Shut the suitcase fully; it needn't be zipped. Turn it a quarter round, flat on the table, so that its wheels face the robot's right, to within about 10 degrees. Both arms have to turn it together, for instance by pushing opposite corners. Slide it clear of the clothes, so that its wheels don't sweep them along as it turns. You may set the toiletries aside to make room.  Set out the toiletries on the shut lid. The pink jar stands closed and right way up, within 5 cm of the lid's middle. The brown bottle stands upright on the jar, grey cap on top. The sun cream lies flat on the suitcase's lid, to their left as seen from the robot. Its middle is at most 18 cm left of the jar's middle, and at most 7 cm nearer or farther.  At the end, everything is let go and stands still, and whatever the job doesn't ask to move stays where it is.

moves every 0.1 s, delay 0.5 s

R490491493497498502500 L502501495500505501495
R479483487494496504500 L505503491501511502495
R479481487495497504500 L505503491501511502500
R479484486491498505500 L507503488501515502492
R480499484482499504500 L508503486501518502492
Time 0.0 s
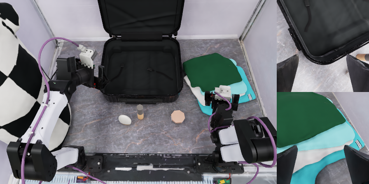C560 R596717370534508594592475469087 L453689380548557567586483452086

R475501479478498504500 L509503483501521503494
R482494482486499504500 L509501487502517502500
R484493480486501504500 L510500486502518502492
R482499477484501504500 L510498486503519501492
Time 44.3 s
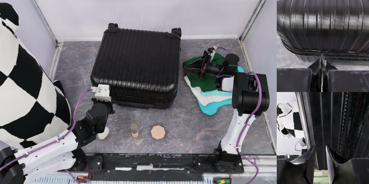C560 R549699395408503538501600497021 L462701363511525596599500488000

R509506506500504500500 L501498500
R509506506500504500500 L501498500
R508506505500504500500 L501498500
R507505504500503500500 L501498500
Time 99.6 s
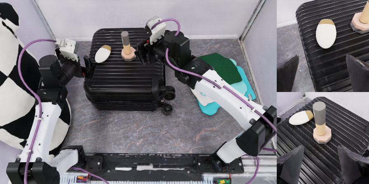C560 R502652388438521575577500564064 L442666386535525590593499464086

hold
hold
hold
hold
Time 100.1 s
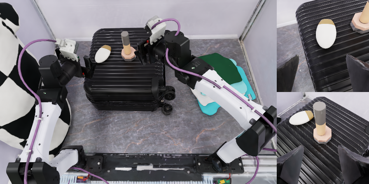C560 R502652388437521575577500564064 L442666386535525590593499464086

done
